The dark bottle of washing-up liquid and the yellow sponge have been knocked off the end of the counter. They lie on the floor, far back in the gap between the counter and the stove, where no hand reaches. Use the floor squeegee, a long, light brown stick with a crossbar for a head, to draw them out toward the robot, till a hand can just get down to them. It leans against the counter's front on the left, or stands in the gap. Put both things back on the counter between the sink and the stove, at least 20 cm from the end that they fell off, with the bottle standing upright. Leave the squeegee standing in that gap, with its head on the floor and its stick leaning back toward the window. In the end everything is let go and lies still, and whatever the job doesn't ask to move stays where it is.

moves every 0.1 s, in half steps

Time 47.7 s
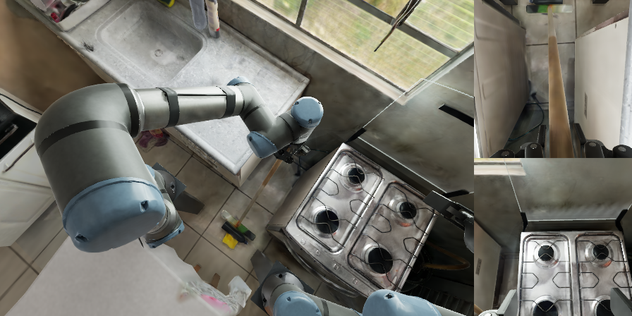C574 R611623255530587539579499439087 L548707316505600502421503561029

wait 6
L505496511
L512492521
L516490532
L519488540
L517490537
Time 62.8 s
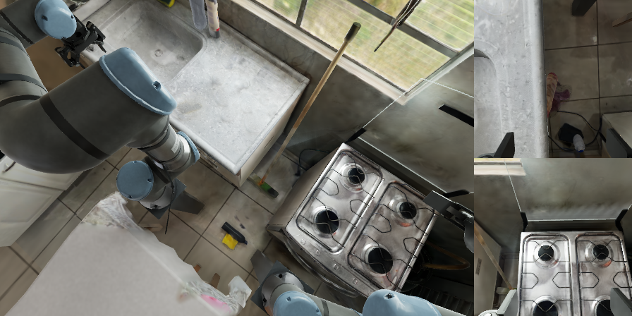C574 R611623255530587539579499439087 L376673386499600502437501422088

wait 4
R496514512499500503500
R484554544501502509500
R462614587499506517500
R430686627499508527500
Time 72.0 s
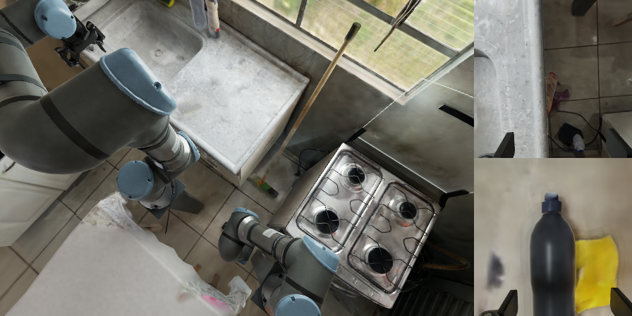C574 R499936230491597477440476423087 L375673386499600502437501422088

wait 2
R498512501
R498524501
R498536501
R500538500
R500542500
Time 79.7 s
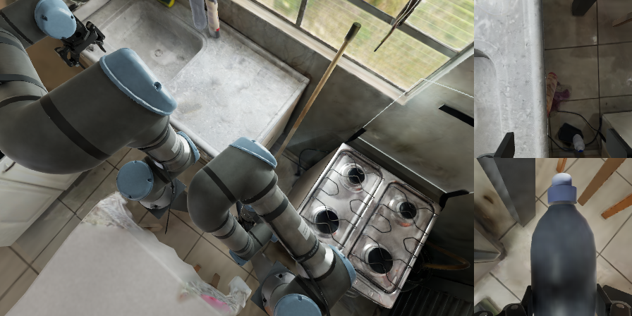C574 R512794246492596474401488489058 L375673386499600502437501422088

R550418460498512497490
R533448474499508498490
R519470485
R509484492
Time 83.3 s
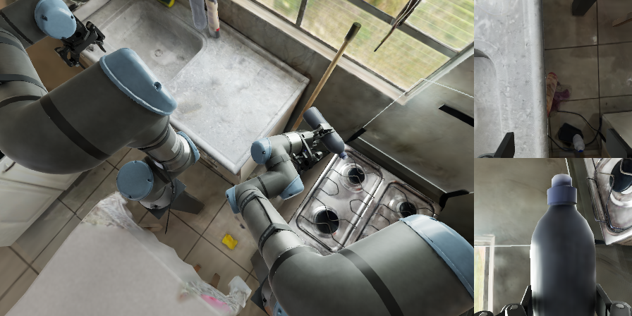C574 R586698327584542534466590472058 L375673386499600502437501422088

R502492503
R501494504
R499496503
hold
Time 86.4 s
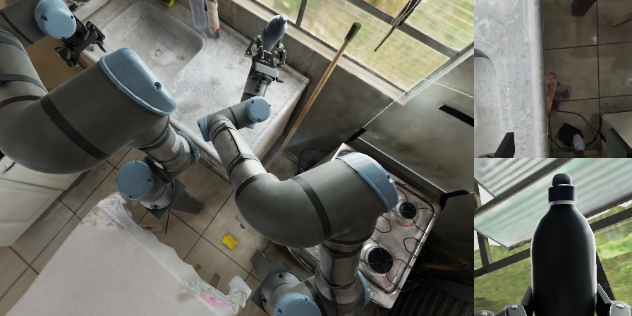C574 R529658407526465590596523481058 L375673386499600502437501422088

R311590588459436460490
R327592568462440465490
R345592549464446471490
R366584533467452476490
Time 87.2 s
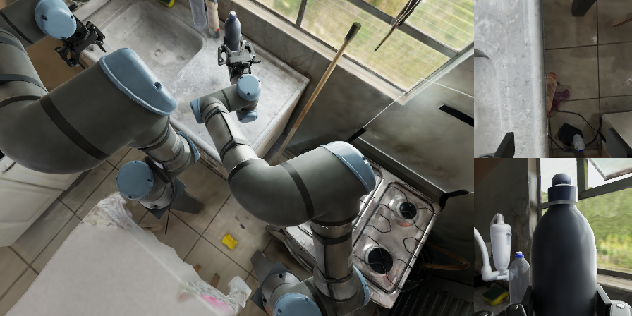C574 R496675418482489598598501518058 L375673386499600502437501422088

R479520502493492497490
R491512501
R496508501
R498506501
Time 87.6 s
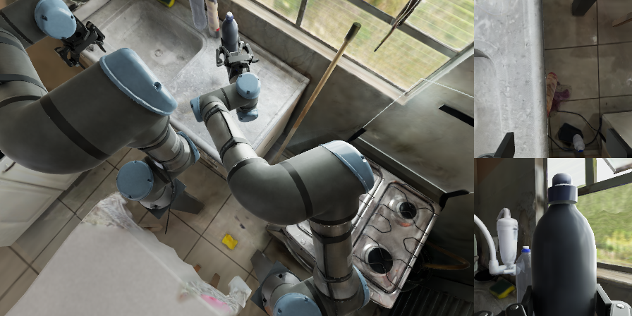C574 R494677418479491597598501521058 L375673386499600502437501422088

R500506500
R500504500
hold
hold
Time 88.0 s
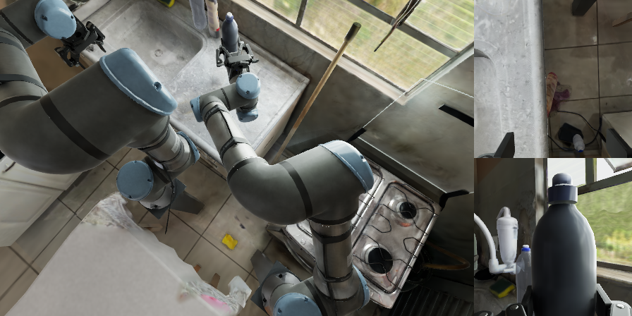C574 R494677418479492597598501521058 L375673386499600502437501422088

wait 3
R500512500
R500524500
R500536500
R500544500
R500544500
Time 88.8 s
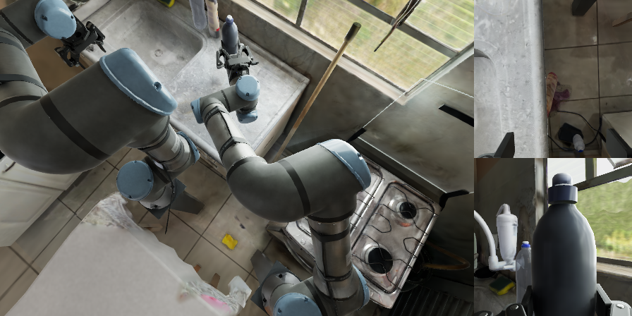C574 R494680418479491597598501521058 L375673386499600502437501422088

R500544500
R500546500
R502548499
R502544499
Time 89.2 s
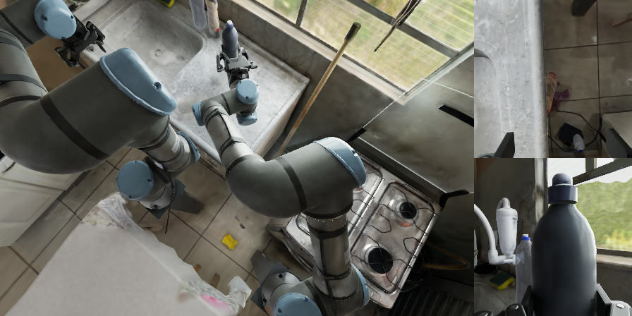C574 R494686418479491597598501521058 L375673386499600502437501422088

R502546499
R502546499
R502544499
R502542499
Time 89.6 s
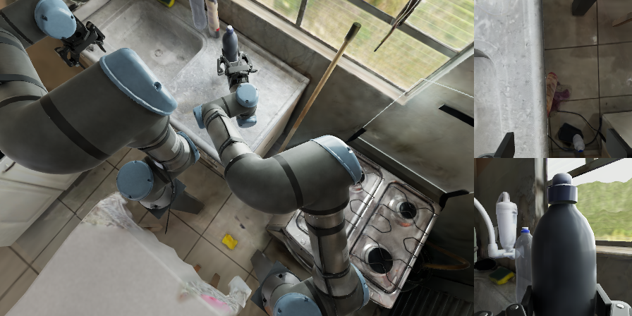C574 R494691418479491597598501521058 L375673386499600502437501422088

R502542499
R500540500
R500538500
R502530499500500500529
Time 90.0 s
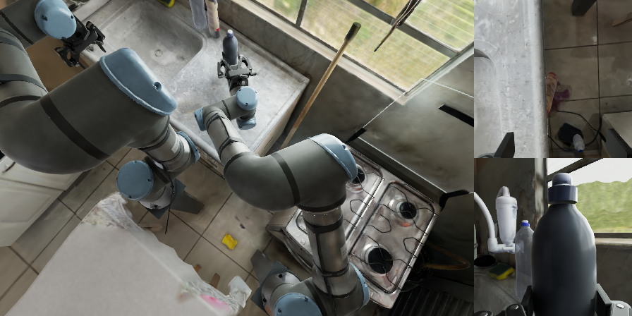C574 R494695418479491597598501521058 L375673386499600502437501422088

R502520499500500500529
R501512497500500500529
R501508497500500500529
R502504499500500500528
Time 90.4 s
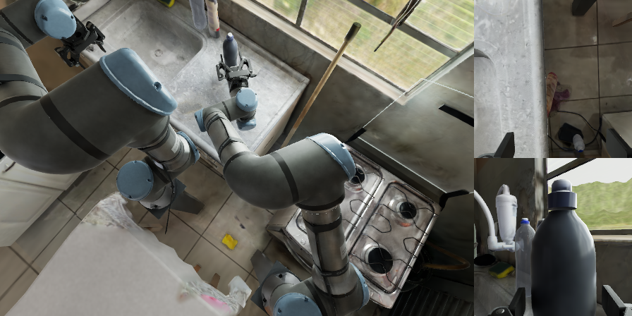C574 R494697418479491597598501521074 L375673386499600502437501422088

R502506499500500500512
R500504500
hold
hold
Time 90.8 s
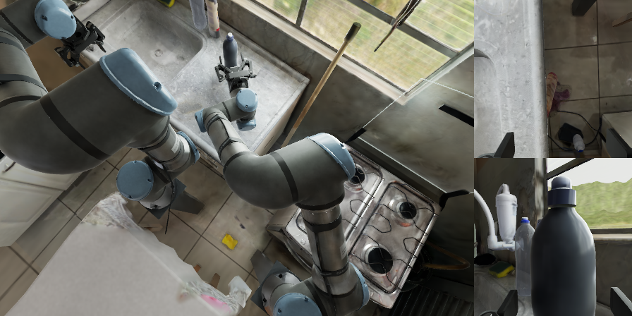C574 R494698418479491597598501521087 L375673386499600502437501422088

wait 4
R502494489
R505490478
R507488467
R507480464
R506480462
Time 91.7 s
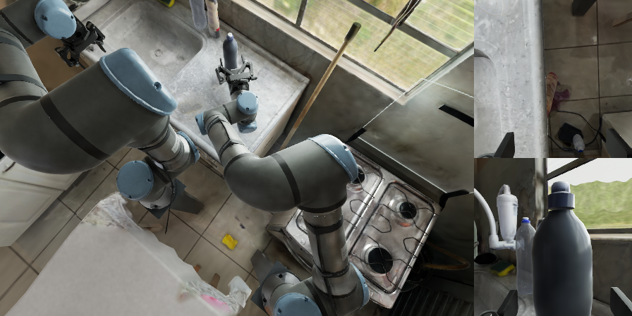C574 R494698415479492597598501521087 L375673386499600502437501422088

R507482464
R506484470
R506484472
R505486475
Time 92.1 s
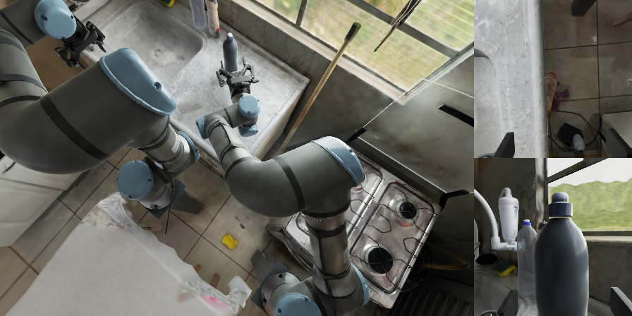C574 R495696411479491597598501521087 L375673386499600502437501422088

R503486476
R505486478
R503486479
R504488481
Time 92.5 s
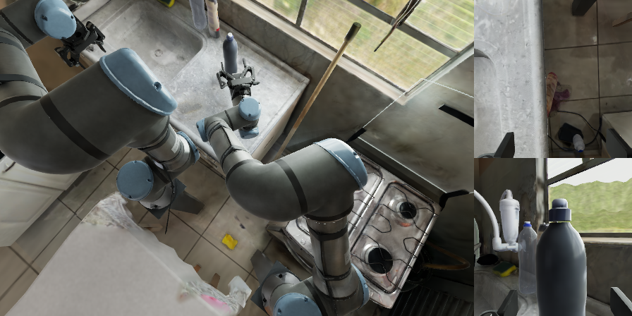C574 R496695408479491597598501521087 L375673386499600502437501422088

R503488483
R503490486
R503490486
R501490487
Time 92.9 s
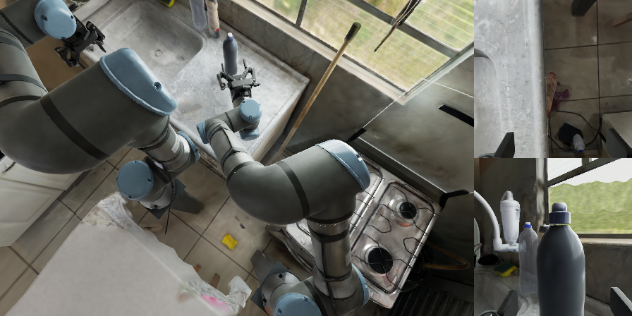C574 R496694406479491597598501521087 L375673386499600502437501422088

R502490489
R501490490
R502492492
R502492492
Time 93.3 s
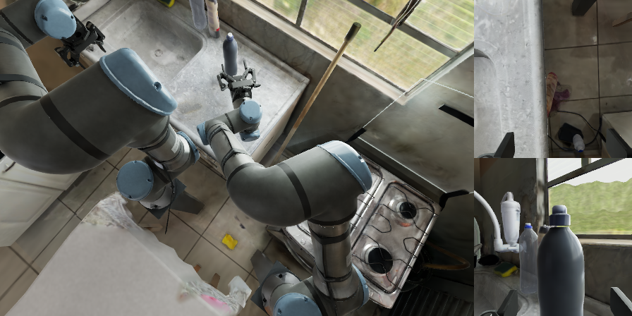C574 R497694405479491597598501521087 L375673386499600502437501422088

R502492492
R502492492
R502492492
R502492492
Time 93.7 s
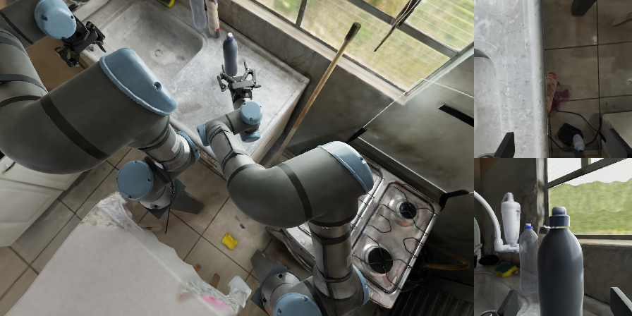C574 R497693404479491597598501521087 L375673386499600502437501422088

R502492492
R502492492
R502492492
R500492493
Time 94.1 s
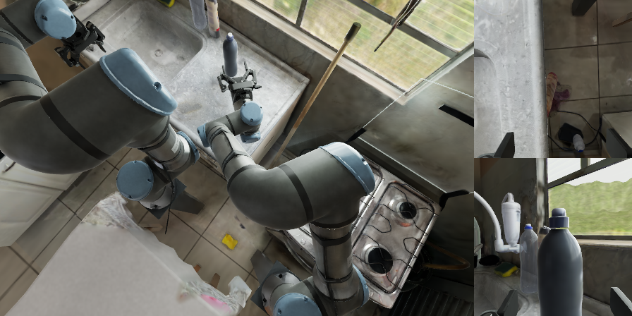C574 R497693403479491597598501521087 L375673386499600502437501422088

R499492496
R501492497
R499494498
R499494498
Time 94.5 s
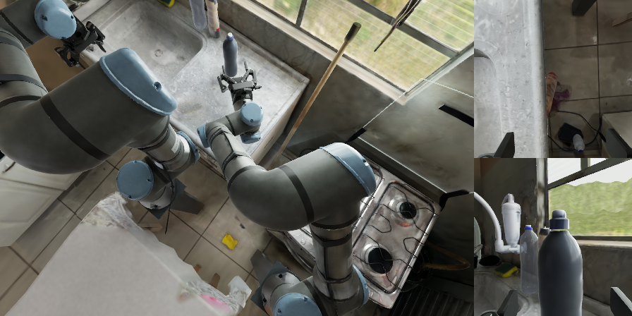C574 R497693403479491597598501521087 L375673386499600502437501422088

hold
hold
hold
hold
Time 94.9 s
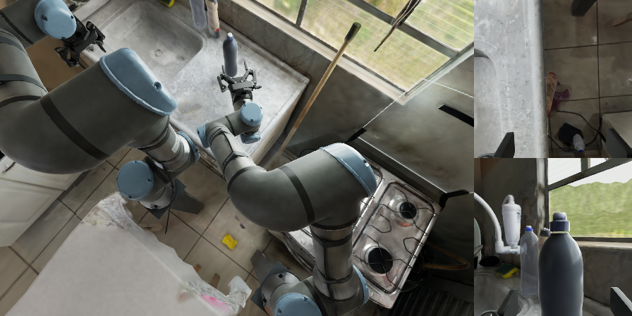C574 R497692403479491597598501521087 L375673386499600502437501422088

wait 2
R509502499499502503500
R536500493501510509500
R574498482504520521500
R623494465510534537500
R672492442514546553500
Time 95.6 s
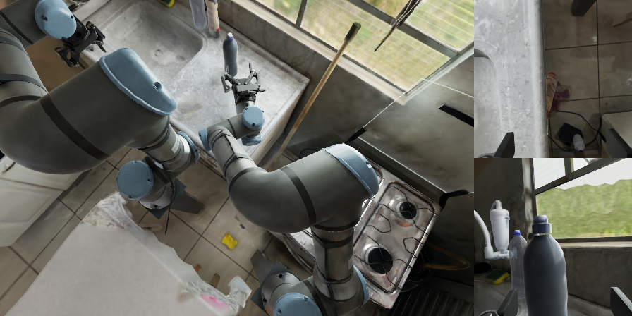C574 R504692401487488599599508514087 L375673386499600502437501422088

R716492413521556568500
R750494381526564579500
R701496399523552564500
R715500373527554571500
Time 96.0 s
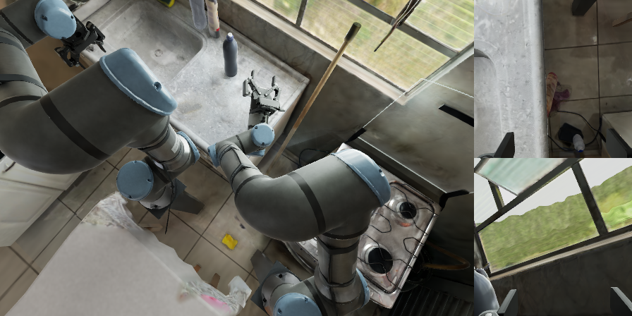C574 R530691390515480597593535492087 L375673386499600502437501422088

R723506348532556575500
R678508374528544561500
R692514348532548567500
R694520329536548570500
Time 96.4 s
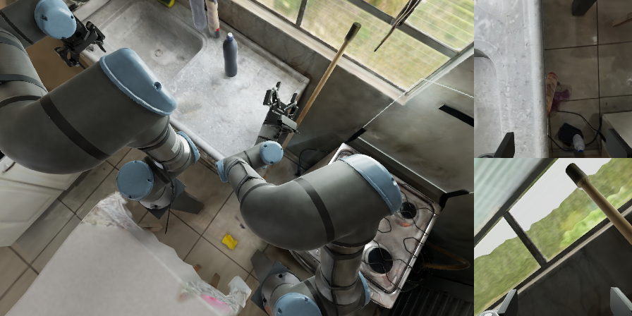C574 R554692373541476588577561481087 L375673386499600502437501422088

R653516361529538555500
R654520348532540556500
R642524352532536553500
R629524358530534550500
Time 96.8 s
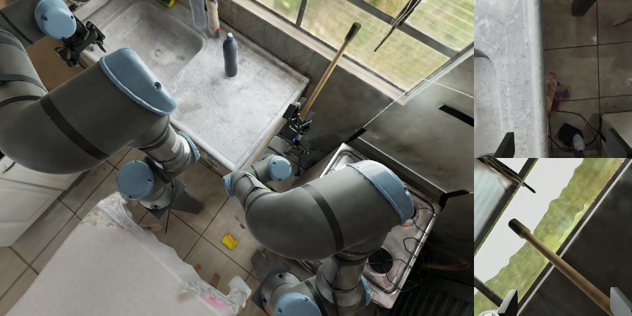C574 R571694358558477578559578479087 L375673386499600502437501422088

R602522382526528540500
R570516418518520527500
R542510451511512517500
R523506473505506508500
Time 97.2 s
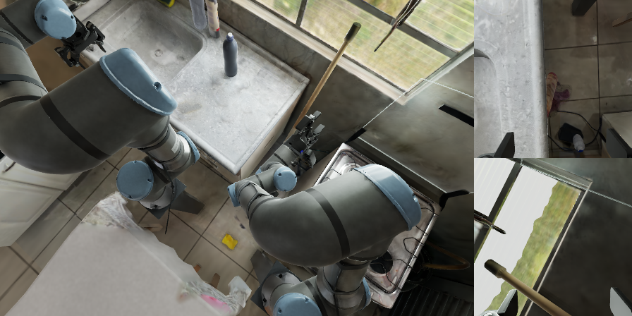C574 R582696344570480569543588481087 L375673386499600502437501422088

R511502488
R506502494
R503500498
hold
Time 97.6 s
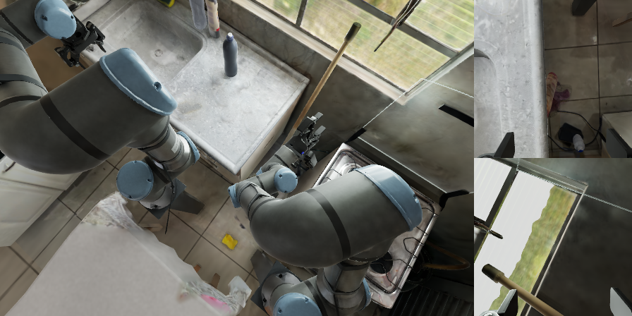C574 R583696343571481568542589482087 L375673386499600502437501422088

R492508496
R464534485500500507500
R424572468499498513500
R377618444497496521500
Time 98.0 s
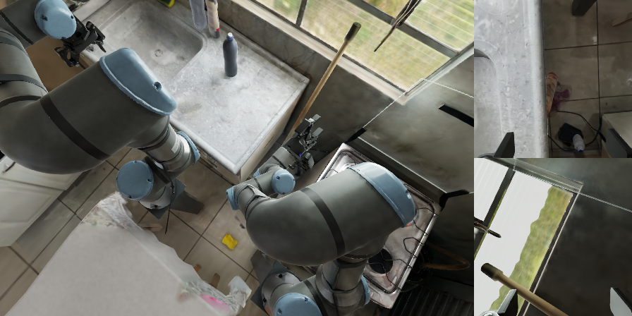C574 R580700341571482568539590482087 L375673386499600502437501422088

R341658415495494529500
R367634425495496525500
R355656399491494530500
R351670375487494535500
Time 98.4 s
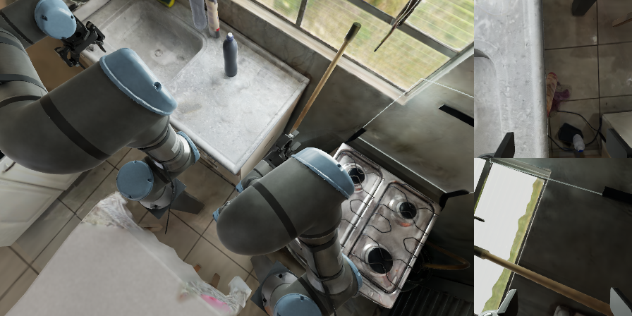C574 R565715333572490569530593481087 L375673386499600502437501422088

R381638396489494527500
R378652372485494532500
R383656359482492531500
R388662344477492534500
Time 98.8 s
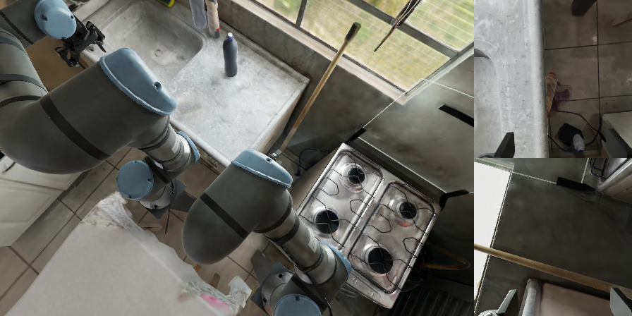C574 R547735316570505571516596476087 L375673386499600502437501422088

R399656343475490531500
R419634359476492525500
R445600390480494520500
R466564427486496512500
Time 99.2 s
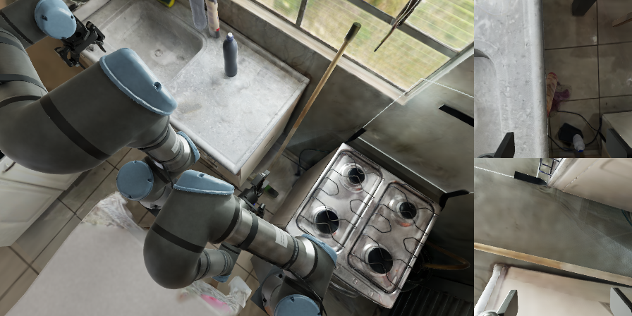C574 R538751301567519572507595469087 L375673386499600502437501422088

R481536457493498507500
R490518478
R495510489
R497504495
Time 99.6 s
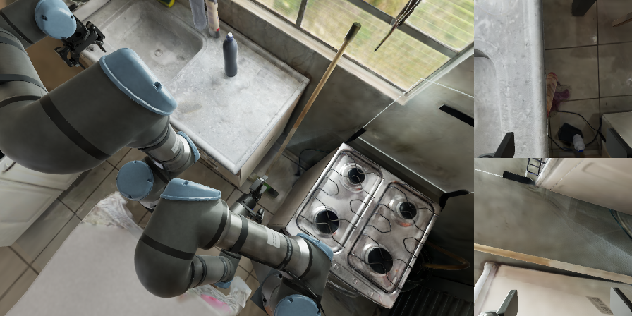C574 R535755296566524572504594466087 L375673386499600502437501422088

R498502497
hold
hold
hold
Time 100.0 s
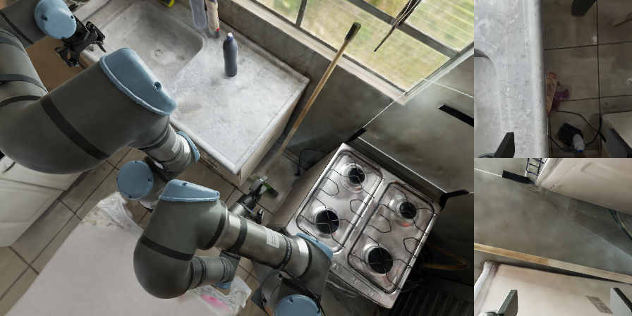C574 R535755295565524572504594466087 L375673386499600502437501422088

R497508502
R486528500497502502500
R467562498494506509500
R445606493490510514500
R424652486487514520500
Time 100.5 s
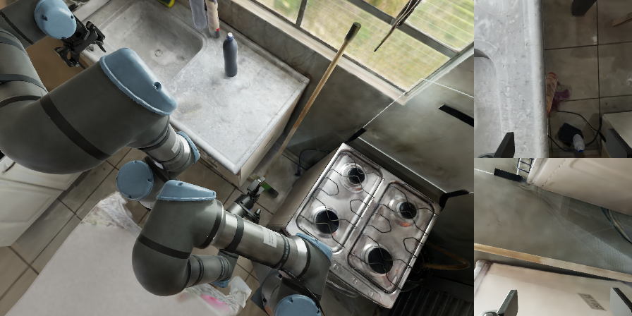C574 R532762295566527570501593463087 L375673386499600502437501422088

R404700477483518525500
R387748467479520530500
R408704472483516525500
R397736460478518529500
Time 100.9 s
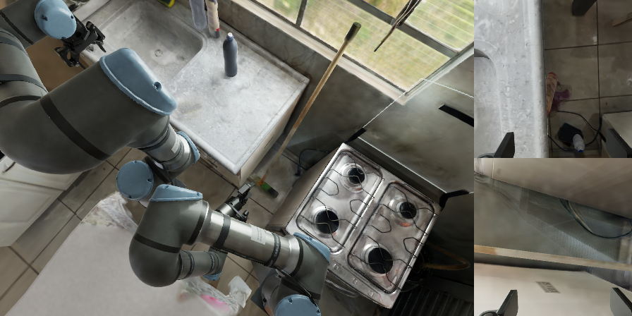C574 R520787292568539563488590457087 L375673386499600502437501422088

R390770446473520532500
R410720454479516526500
R401762436473516532500
R427696450480512525500
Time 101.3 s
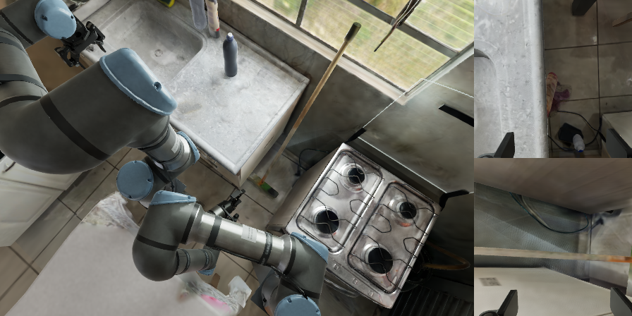C574 R509816286567552553475583450087 L375673386499600502437501422088

R414744432475514531500
R436686446479510523500
R421740423472512530500
R440684439478508524500
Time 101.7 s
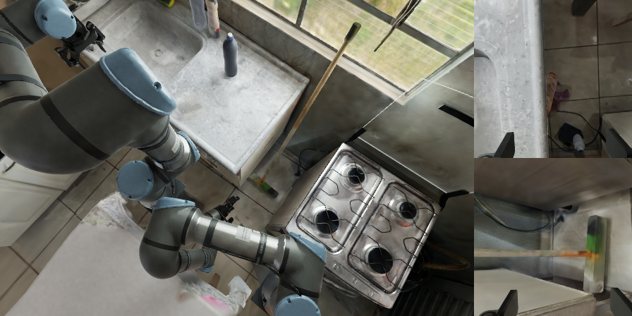C574 R500842278563564544463574444087 L375673386499600502437501422088

R430736415470510531500
R424776392464510536500
R438730406469508530500
R437756386464508536500
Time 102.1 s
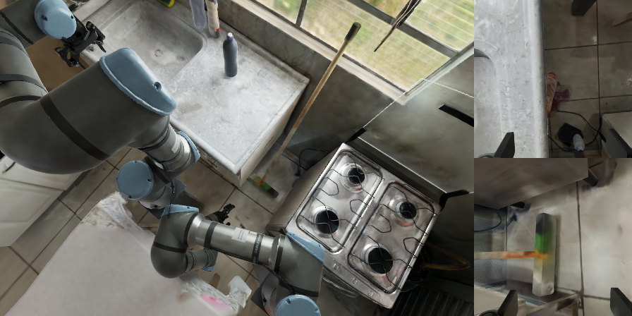C574 R492871267555577532452561437087 L375673386499600502437501422088

R456686414473504528500
R457710394466504532500
R462726377462504537500
R471682397469502530500
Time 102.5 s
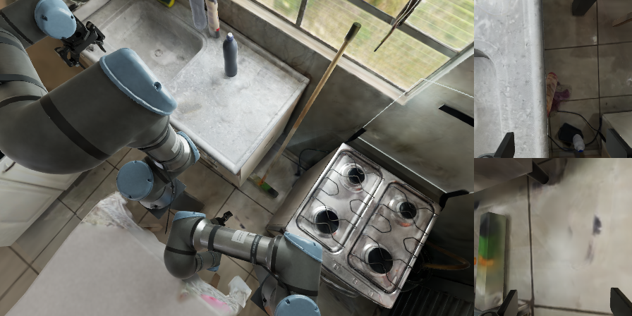C574 R487897254545587520444545431087 L375673386499600502437501422088

R475690382464502533500
R484684374463500534500
R492682364459498536500
R501670363458496537500
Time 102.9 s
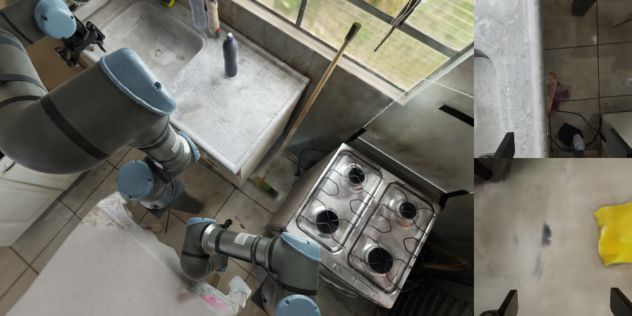C574 R485920239532594506439526425087 L375673386499600502437501422088

R508648370460496534500
R513618386465496530500
R515588406470496524500
R511560433479496519500
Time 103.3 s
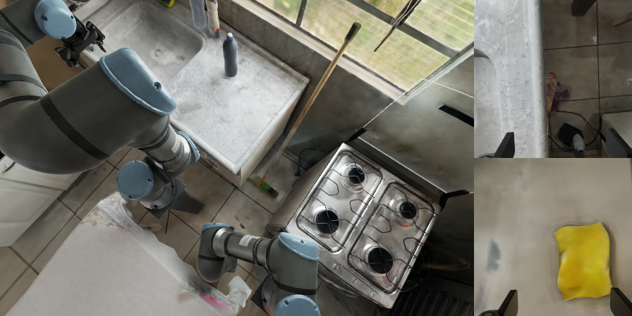C574 R487935225520598491438506422087 L375673386499600502437501422088

R506536458486498512500
R502520477493498507500
R498510489
R497504495
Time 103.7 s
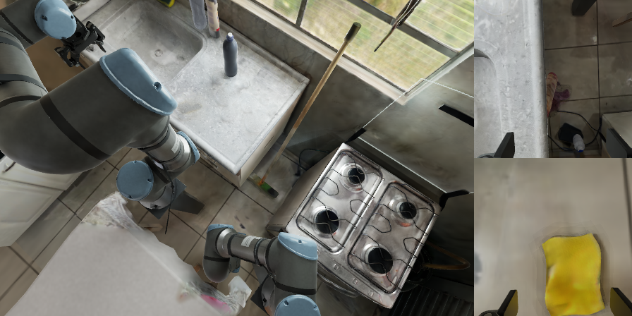C574 R488939221517598487438501421087 L375673386499600502437501422088

R494502499
R496500501
R494500502
R496500501
hold
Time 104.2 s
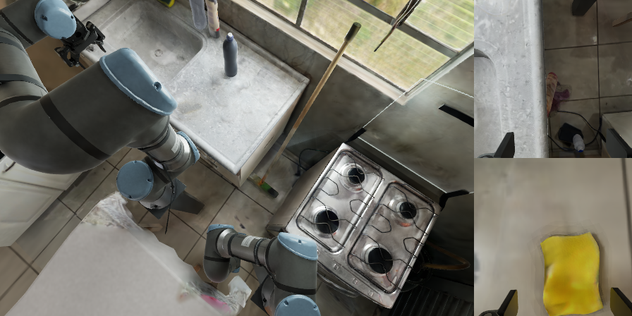C574 R488939221516598487438500421087 L375673386499600502437501422088

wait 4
R503510493
R504520488500498500500
R505526485
R506532480500494500500
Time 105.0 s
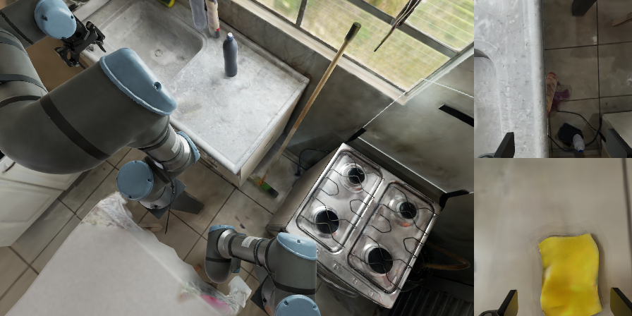C574 R488941220516598487439500421087 L375673386499600502437501422088

R506536477500494500500
R505534478500494500500
R504538481
R503540483
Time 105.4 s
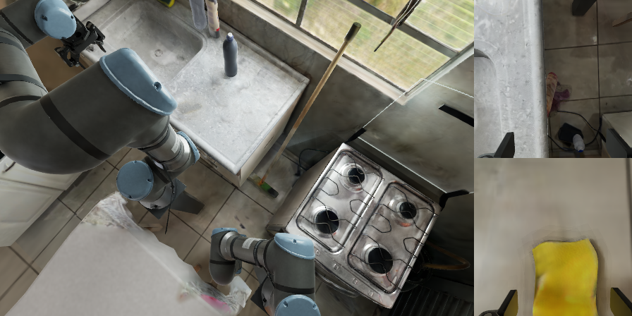C574 R488945217516598488441500419087 L375673386499600502437501422088

R503538486
R503540491
R503542493
R502538496
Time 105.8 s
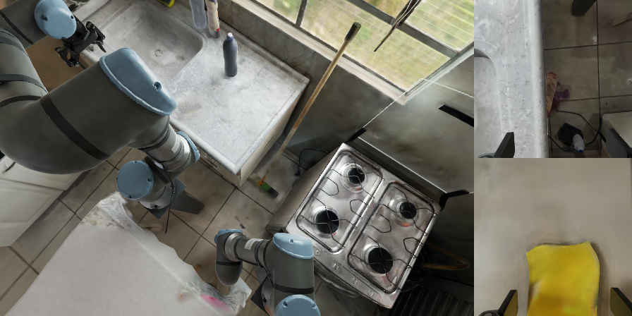C574 R489950216516598488441500419087 L375673386499600502437501422088

R502534499
R502532499
R500528500
R500524500
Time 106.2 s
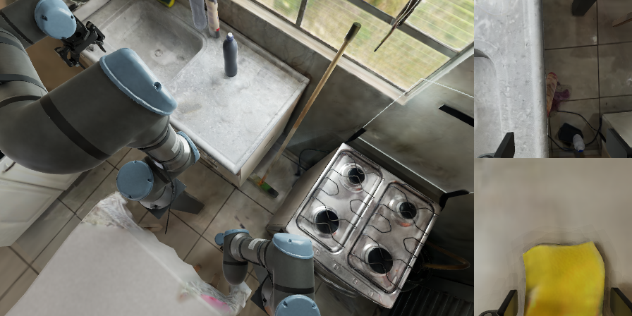C574 R489954216517598488441500419087 L375673386499600502437501422088

R500518500500498500460
R500510500500498500460
R502506499500498500460
hold
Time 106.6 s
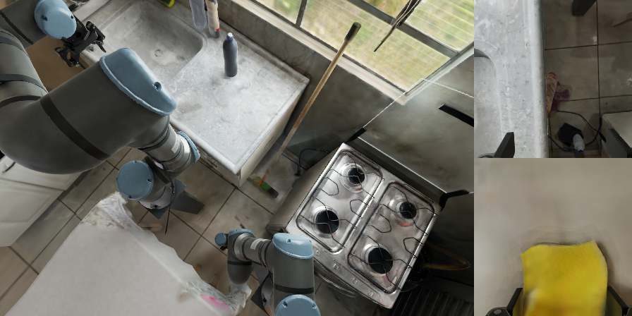C574 R489955216516598488441500419072 L375673386499600502437501422088

R502502499500500500460
R502500499499500498460
R502500499499500498460
R500500500499500498460
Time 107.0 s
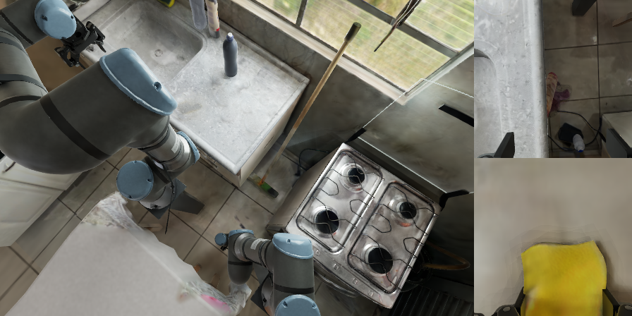C574 R489955216517598488442500419067 L375673386499600502437501422088

hold
hold
hold
hold
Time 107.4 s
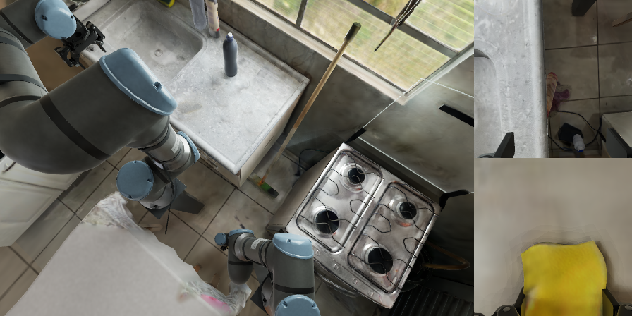C574 R489955216517598487442500419067 L375673386499600502437501422088

R497488502
R497476502
R495464503
R497468502
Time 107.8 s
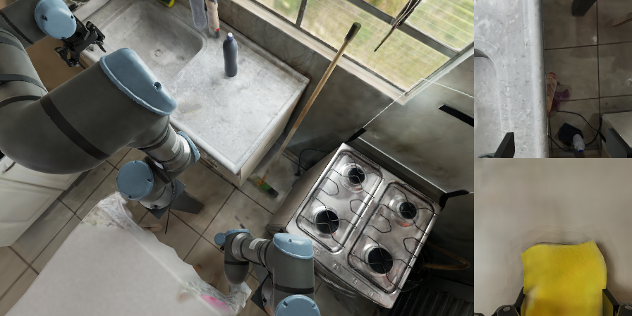C574 R488953216517598487442500419067 L375673386499600502437501422088

R497462502
R497460502
R497456502
R497454502
